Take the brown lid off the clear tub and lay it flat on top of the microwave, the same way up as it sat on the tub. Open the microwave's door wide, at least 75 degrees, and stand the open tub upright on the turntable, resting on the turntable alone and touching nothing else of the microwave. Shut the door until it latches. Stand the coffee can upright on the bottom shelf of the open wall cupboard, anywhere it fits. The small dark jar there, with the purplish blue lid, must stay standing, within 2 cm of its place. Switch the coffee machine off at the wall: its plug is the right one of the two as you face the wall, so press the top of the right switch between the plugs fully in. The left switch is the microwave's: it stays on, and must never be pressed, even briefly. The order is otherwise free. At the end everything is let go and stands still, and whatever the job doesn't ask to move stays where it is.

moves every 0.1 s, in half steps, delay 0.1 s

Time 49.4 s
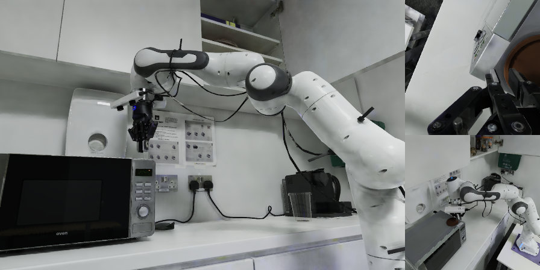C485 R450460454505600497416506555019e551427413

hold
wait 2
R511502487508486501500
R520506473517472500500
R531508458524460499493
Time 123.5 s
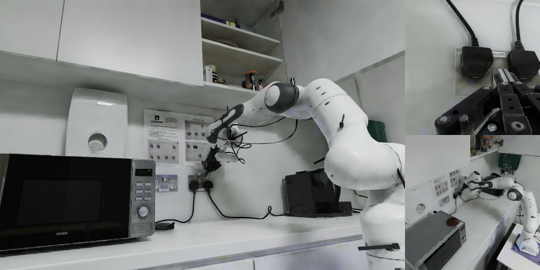C485 R506473578462578549420499440000e582424440

R483510520506500501500
R482508523508500501500
R484504522508500501500
R485502521508500501500
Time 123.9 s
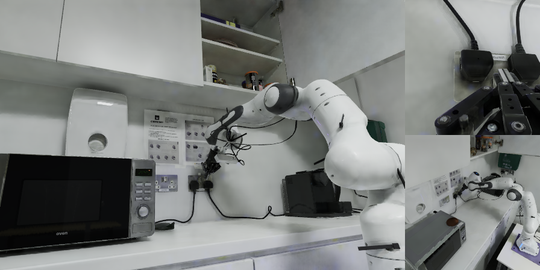C485 R505475578462578549420498440000e581425441

R487500519507500500500
R489498518507500500500
R489498518507500500500
R490498517506500501500
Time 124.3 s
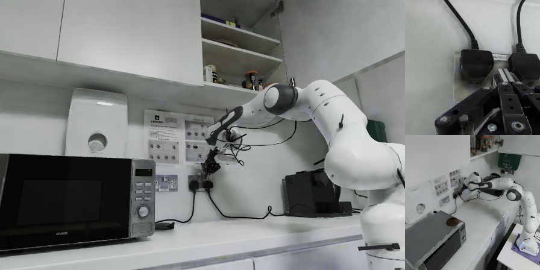C485 R505476579461578549420498440000e581426441

R491500514
R494500512
R499500508
R501500504
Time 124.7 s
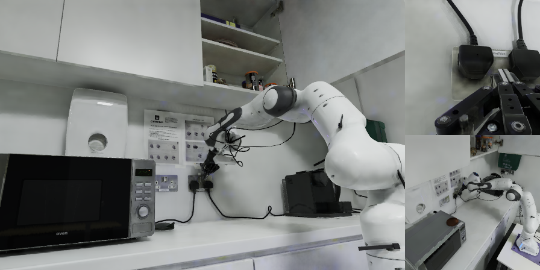C485 R503475580461577550420499440000e580427442

R504498502
R504498499
hold
hold
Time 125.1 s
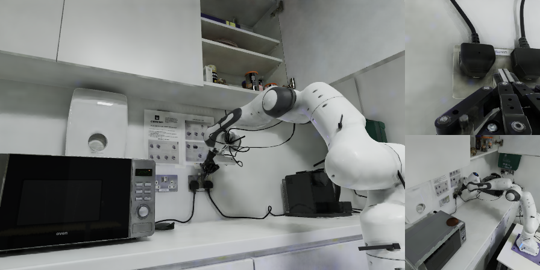C485 R503475581461577551420500440000e580427443

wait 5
R498500504
R494500509
R494500512
R492502513
R492504516
R490504517
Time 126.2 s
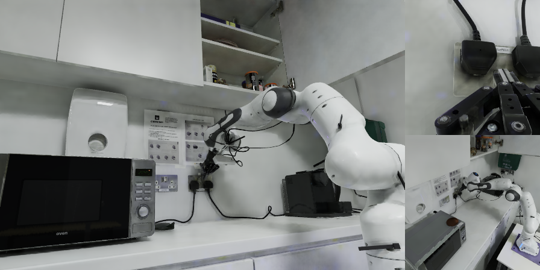C485 R503475582461576552420500440000e580428443

R490504517
R490504517
R492504516
R491502514
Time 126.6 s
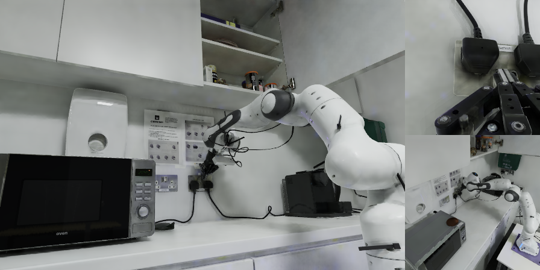C485 R502475584461576551421500439000e579429445

R491500514
R491500514
R491500514
R491500514
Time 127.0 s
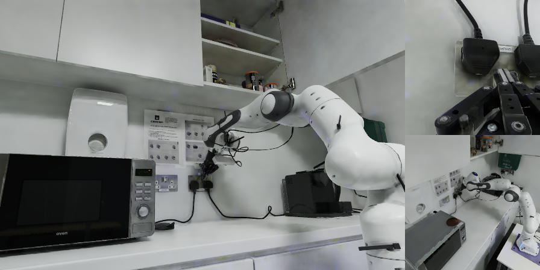C485 R503475584461577551421500439000e579430445

R491500514
R491502512
R493504508
R492504509
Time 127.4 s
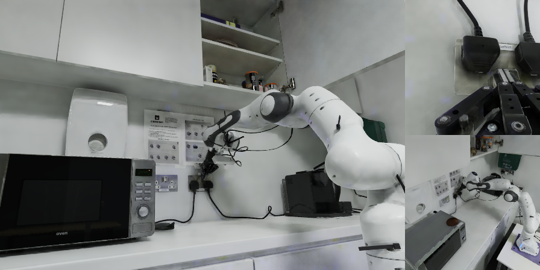C485 R502475584461577550421500439000e579431446

R492504509
R492504509
R492504509
R492504509
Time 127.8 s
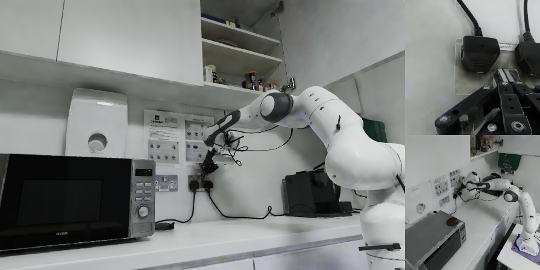C485 R502475584462578550420500439000e579430446

R492504509
R492504509
R492504509
R492504509
R503500488
R514498465
R530472443504502502514
R548448423501502502505
R564424398500500500540
R579410385497500500540
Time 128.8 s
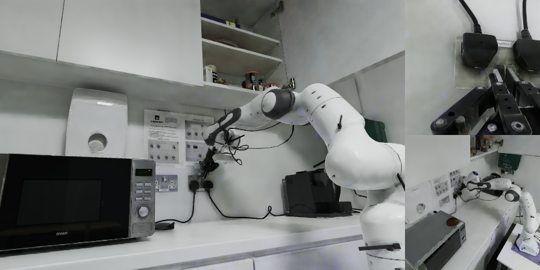C485 R503471582461576552420501440009e580427442

R569438398496500501540
R552474415494498499540
R536506434493496498540
R525522449493496498540
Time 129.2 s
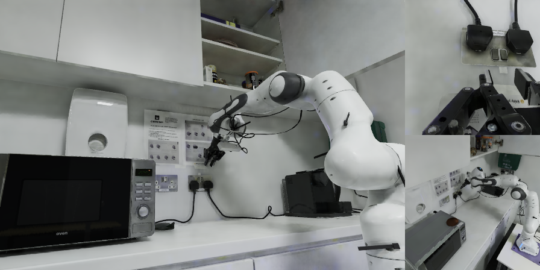C485 R510458575462575554419501441034e584419433

R519524459493496498540
R518516464494496499536
R517512465494496499528
R513516471494498499519
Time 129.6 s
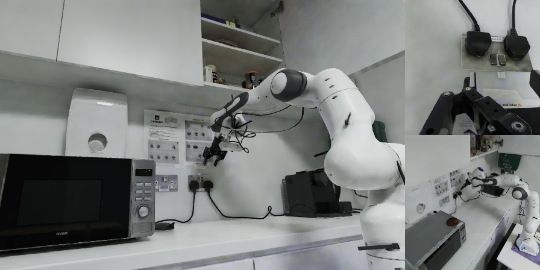C485 R511459572461575553419501441073e585417431

R508522477496498498511
R504526485
R500522493
R498512501
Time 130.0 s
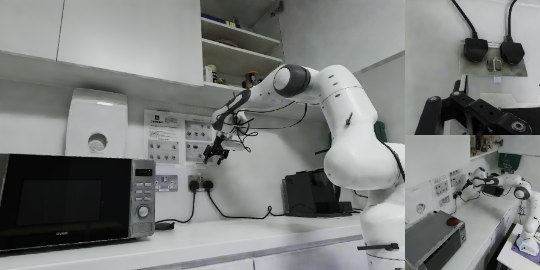C485 R513460568461576552420500440088e587415428

R498504507
R499496508
R497496510
R497496510
R496496508
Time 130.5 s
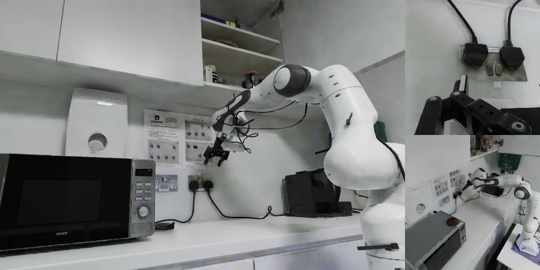C485 R513462568462577551420500440088e587415428

R496498508
R496498505
R496500505
R496500505
R496500505
R496500505
R496500505
R498500504
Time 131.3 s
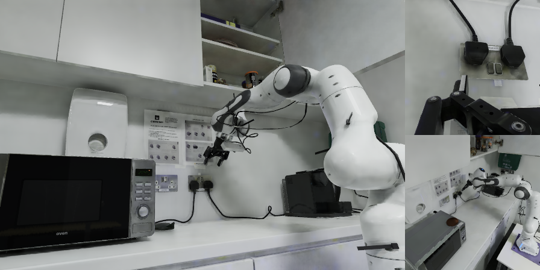C485 R513461568461576552420500440088e587415428

hold
hold
hold
hold
